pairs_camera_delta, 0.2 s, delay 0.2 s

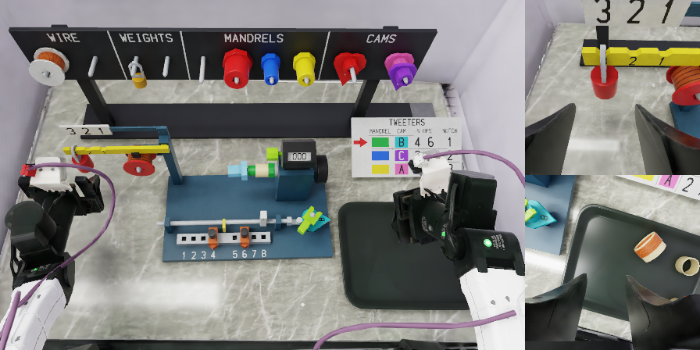R 283 87 819, -20 -20 96, 96 -25 15, 47. L -383 5 861, -3 -80 60, 100 -1 4, 71. Camera 951, 3 -46 -89

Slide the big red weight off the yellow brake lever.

R: position x=+0 y=+0 z=+0 rotation rx=+0.0 ry=-0.1 rz=+0.0 grip=-1 | L: position x=-4 y=-26 z=+20 rotation rx=+0.3 ry=-0.5 rz=-0.9
